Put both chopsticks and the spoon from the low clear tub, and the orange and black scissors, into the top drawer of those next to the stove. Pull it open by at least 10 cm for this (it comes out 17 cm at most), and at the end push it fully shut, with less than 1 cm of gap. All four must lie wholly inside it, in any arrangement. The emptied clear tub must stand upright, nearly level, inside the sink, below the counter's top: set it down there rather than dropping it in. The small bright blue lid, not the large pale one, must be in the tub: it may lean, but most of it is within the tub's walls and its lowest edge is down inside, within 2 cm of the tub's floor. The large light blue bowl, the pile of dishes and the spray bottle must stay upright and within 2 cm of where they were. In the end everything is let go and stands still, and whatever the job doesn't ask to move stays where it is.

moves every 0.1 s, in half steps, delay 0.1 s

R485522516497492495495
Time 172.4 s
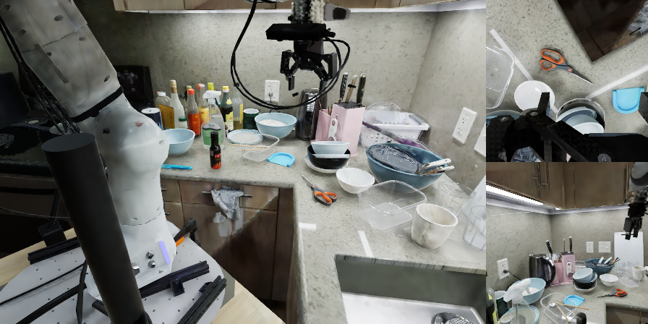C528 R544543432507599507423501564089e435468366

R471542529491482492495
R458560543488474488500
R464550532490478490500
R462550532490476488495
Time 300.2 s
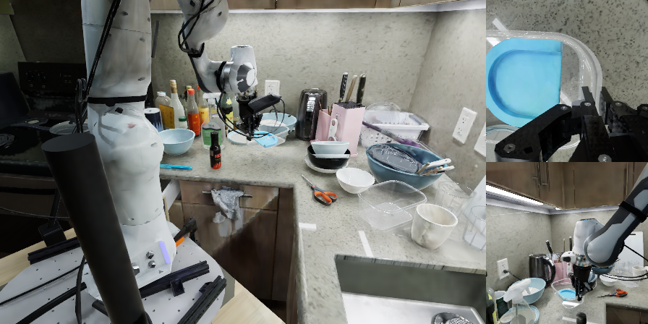C528 R508603498510599512426516435012e460474402

R503504507
R503504507
R501504506
R501504506
R501504506
R503504507
R503502507
R503500507
R503500507
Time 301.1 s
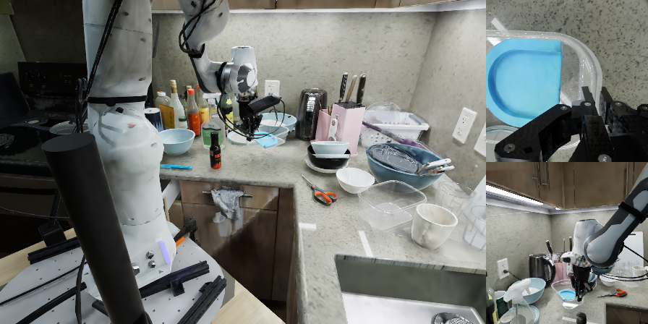C528 R508604498510599512426515435012e460474402

hold
hold
hold
hold
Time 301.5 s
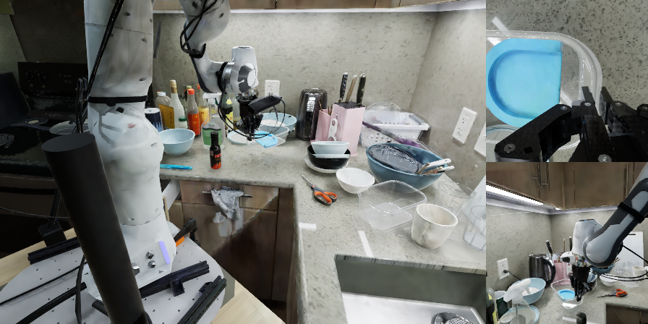C528 R508604499510599512426515435012e460474402

hold
R502482478501516496490
R505464460501532494490
R516456434501542494490
R522452406499544494490
R525456395497542493490
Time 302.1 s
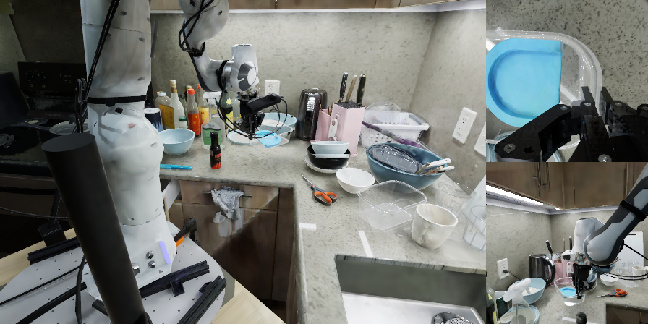C528 R510601497512599512418516445012e459473401

R526464385497538495490
R527470383497536495490
R527474381496536497490
R519478402498528498490
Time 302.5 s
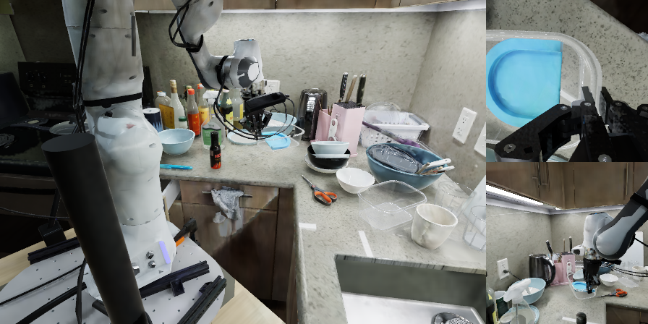C528 R515598484515599508410517461012e453470395

R519480402498528498490
R522482400498528498490
R525482393498530498490
R520484408498524498490
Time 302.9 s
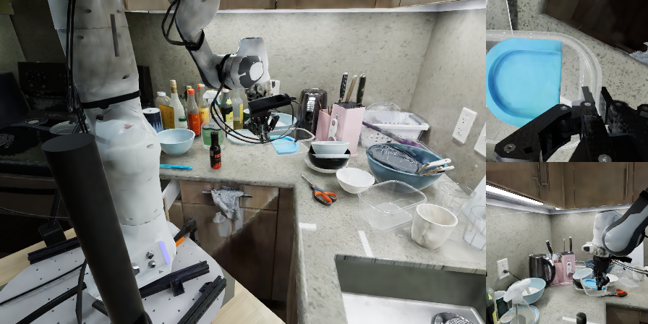C528 R520596473516599506405517473012e449469391

R520482406498524498490
R521482404498526500490
R524482397500528500490
R517484412500522500490
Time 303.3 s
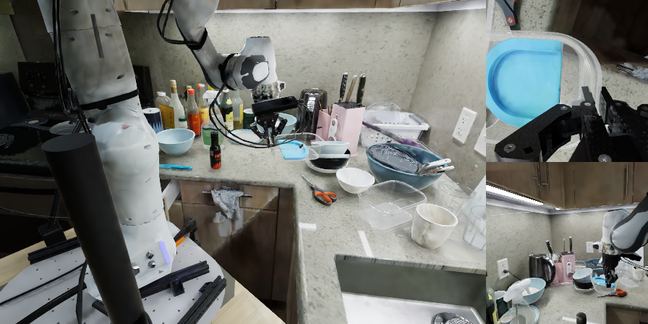C528 R526595461516599503403516484012e446468387

R518486410500522498490
R518486408500522500490
R522486398500526500490
R515486413500522500490
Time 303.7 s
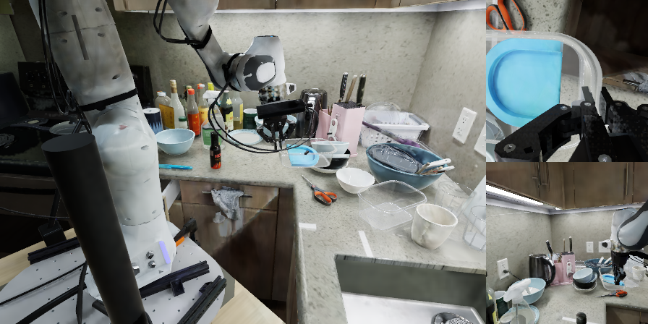C528 R531594450516599502401516495012e444468385

R517486414500522498490
R517486412500522498490
R521488402500524500490
R514488417500520500490
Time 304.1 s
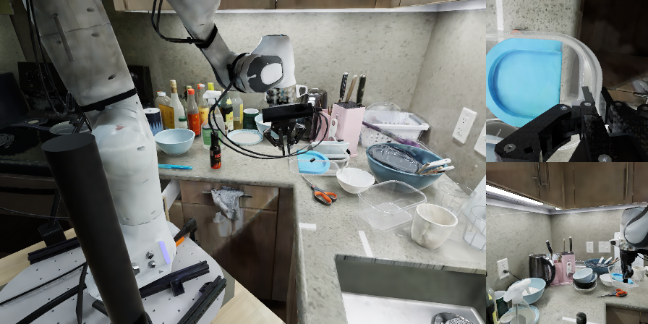C528 R536593439516599500401516505012e443467383

R515490413500522500490
R517490414500522498490
R523492404498524498490
R514492419498520498490
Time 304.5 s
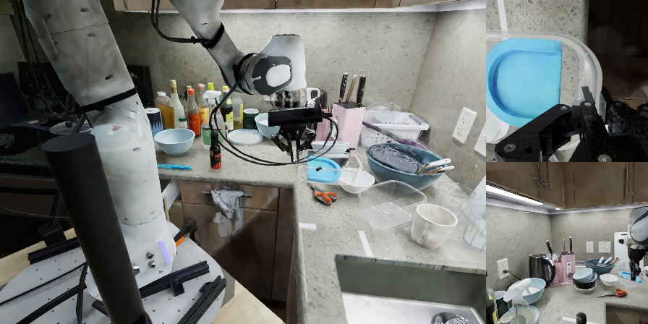C528 R541593428516599499402516516012e443467381

R517494416498520498490
R519496412498522498490
R525498403498524498490
R518498418498520498490
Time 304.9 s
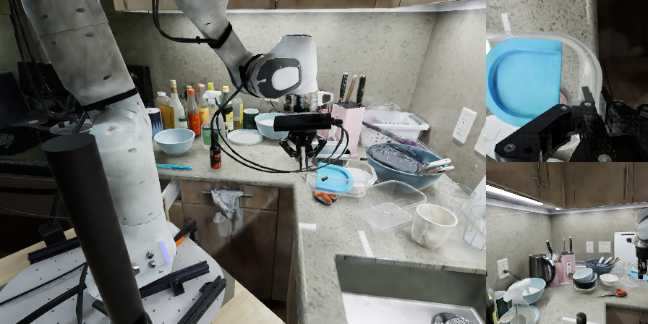C528 R546593417515599498405515526012e443467380

R520502418498522498490
R524506419498522500490
R532510410498524500490
R527510426496520499490
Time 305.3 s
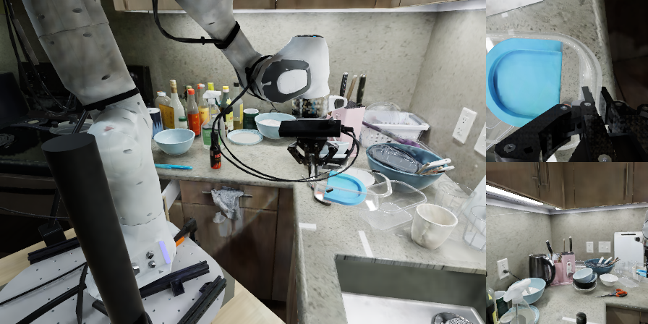C528 R550593406515599497408515536012e444467379

R535514425496522497490
R541518426498524498490
R549520419498526498490
R542518432498520498490
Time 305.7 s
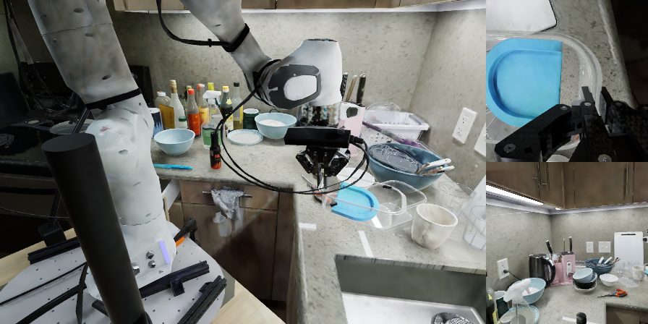C528 R554594395514599495413515547012e447467378

R545524429496522497490
R545528429496524497490
R549532419496526497490
R542528432498522498490
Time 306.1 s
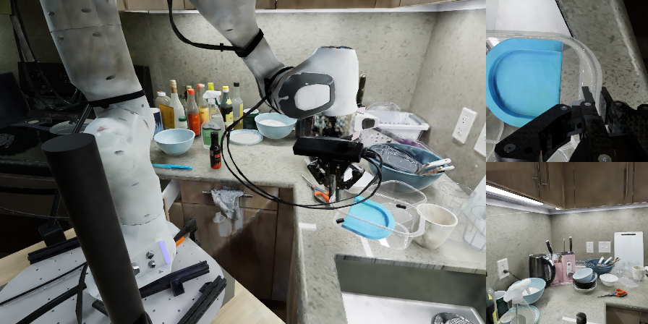C528 R559597385513599493419515556012e453468378

R543532430498522498490
R545536431496524497490
R550542423496528497490
R542536436496522499490
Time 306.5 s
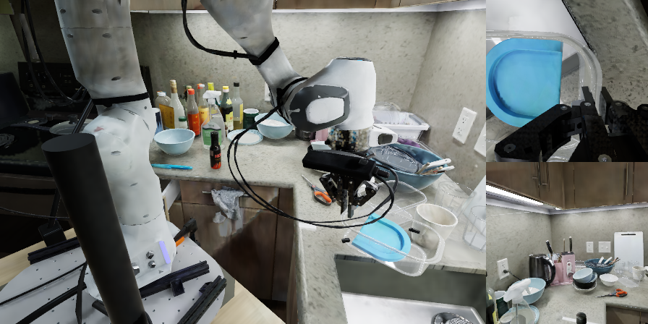C528 R564601375513599492426515565012e460470377

R542542434496524499490
R544546435496526499490
R547552427496530497490
R541544438496524497490
